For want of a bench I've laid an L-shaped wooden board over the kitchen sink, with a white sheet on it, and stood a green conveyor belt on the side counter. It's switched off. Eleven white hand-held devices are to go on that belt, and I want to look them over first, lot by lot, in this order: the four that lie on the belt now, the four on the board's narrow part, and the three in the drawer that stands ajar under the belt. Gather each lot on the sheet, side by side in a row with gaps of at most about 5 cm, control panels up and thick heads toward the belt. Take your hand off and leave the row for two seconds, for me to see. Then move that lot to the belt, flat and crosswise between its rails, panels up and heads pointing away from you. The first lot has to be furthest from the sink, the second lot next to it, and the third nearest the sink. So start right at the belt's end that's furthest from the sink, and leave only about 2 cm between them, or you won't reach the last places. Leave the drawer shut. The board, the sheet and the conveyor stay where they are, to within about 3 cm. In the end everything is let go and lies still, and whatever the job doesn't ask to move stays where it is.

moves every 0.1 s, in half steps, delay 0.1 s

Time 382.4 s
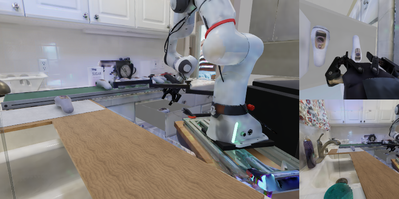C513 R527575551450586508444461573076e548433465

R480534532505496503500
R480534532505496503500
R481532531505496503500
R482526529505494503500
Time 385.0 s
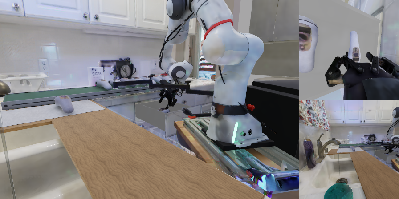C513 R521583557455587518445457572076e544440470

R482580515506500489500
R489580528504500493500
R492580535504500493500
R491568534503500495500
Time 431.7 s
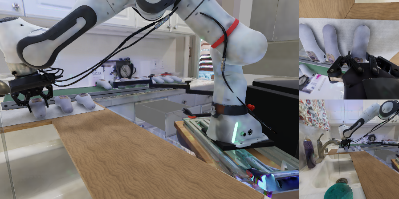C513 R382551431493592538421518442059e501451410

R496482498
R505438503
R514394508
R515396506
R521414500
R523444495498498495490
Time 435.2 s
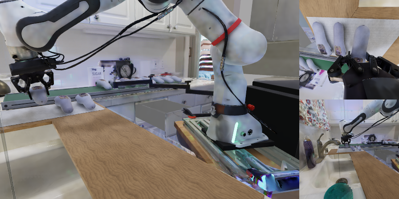C513 R384538432493593537421518441059e505445411

R530450594495500509490
R542450606493502508490
R551460594494502506490
R554470585495500504490
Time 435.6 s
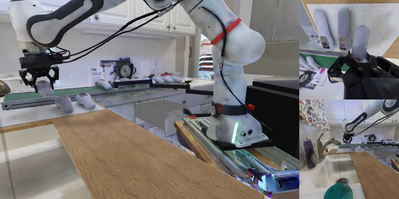C513 R384532447489593535420512442059e508441416

R553476577495498504490
R552478572495498504490
R552478576495500504490
R552476579494500506490
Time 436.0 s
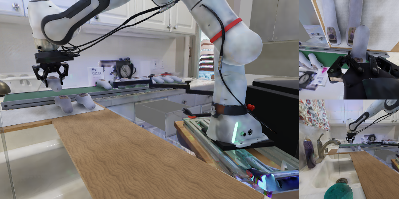C513 R388530460487594533420509441059e511437422

R550476575494500506490
R551476578494500506490
R550476580494500506490
R548476574495498504490
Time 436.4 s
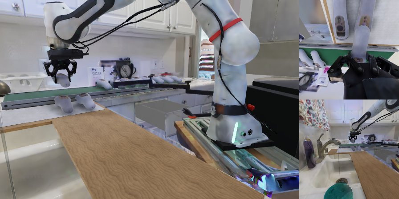C513 R392527473484594530419505442059e515434426

R547476576495498504490
R547476576496498507490
R544478570496500507490
R545478573496500507490
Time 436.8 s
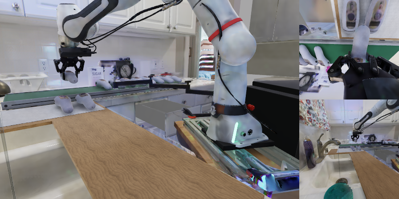C513 R395525487481594528419502441059e517433431

R545478573494500506490
R542478569494500506490
R542476573494498506490
R539476574494498506490
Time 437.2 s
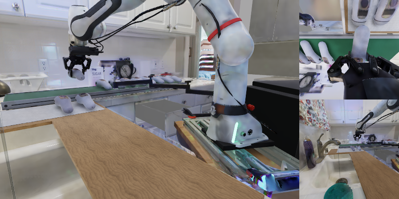C513 R399523498479594527419499442059e519432435

R535476569494498506490
R531480572496500507490
R526484576495500509490
R522490572495500509490
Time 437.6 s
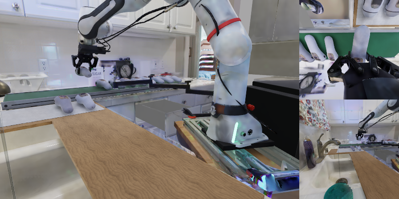C513 R405520512476594524419495442059e522432440

R514512569495498509490
R507536570496498507490
R500548562496498507490
R491566550
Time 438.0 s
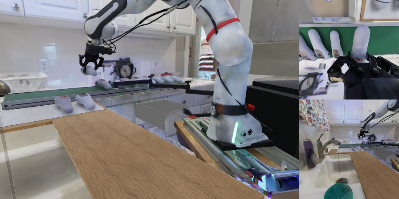C513 R408521522474594522419491442059e523434444

R485570535
R480568523
R481558514
R484540509
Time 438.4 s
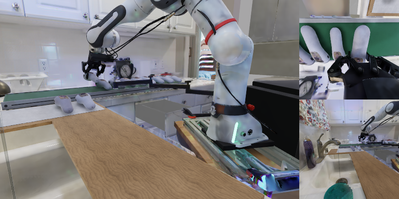C513 R408532528473594522420490441059e520439449

R484530507
R487522507
R490518506
R491518504
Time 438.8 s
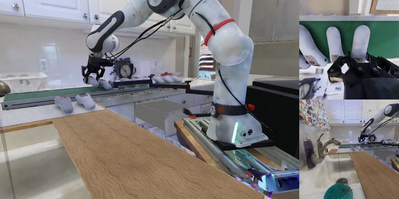C513 R407537529473594521420490441059e518443450

R492518502
R492518502
R492520502
R494516503
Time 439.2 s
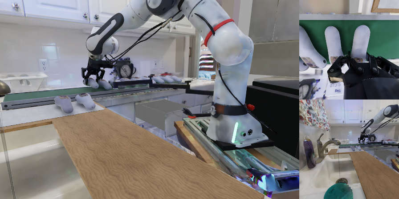C513 R406540530472594521420490441059e517444451

R495510502
R495504502
R496500500
R496500500
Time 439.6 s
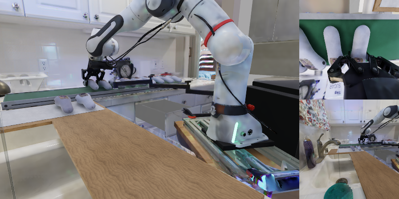C513 R406541530472594521420490441059e517445452

R496500498499500502517
R496500498499500502517
R498502499500500500517
R501504498500500500510
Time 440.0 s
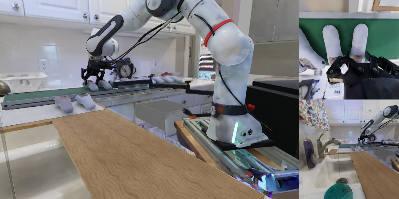C513 R405540531471593522420489441070e517445452

R504508497
R505508496
R505508496
R504506497
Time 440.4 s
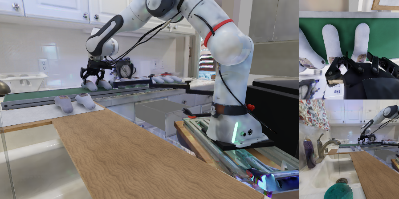C513 R405541530471593521420489441076e517446452

R504504497
R504502497
R504502497
R504502497
R504500497
R503500499
R504500500
R504500500
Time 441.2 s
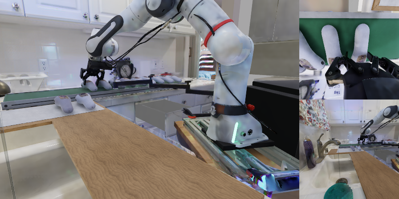C513 R405541530471593521420489441076e517445452

R504500500
R504500500
R504500500
R504500500
R504500500
R504500500
R504500500
R503500499
R503500499
R506486497
R509472496
R521438479
R528406461
R530408437
R533424415502502496500
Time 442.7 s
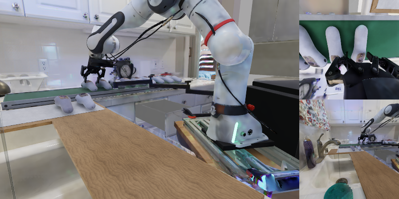C513 R407535529471593522420489441076e519441450

R531454398
R528480392503504495500
R526494395506504497500
R524500403508504498500
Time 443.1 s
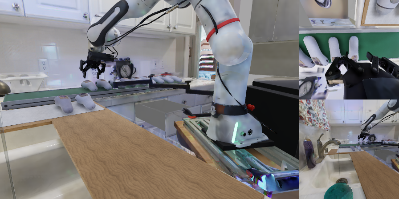C513 R411529515473594522420490441076e524432442

R521500409509504500500
R520498410509506500500
R518494414511506501500
R516494413510506503500
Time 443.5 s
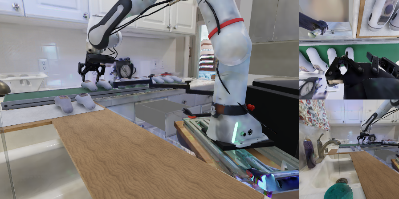C513 R414532501475594524419493441076e527426435

R514492412510504503500
R513492411508504502500
R512492413508504502500
R509490414508504502500
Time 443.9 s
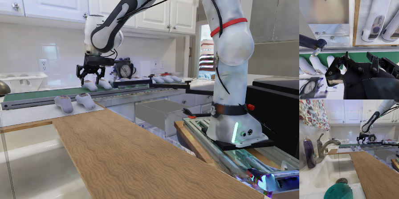C513 R418535486477593528419497442076e531422428

R508492415509504505500
R506492414509504505500
R501488441507504504500
R499486447507502504500
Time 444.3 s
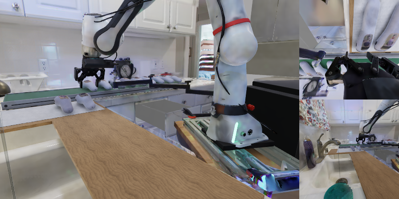C513 R421536474477593530418499443076e533420424

R496484454506502506500
R494486458507504504500
R491484467506504506500
R489484471506502506500
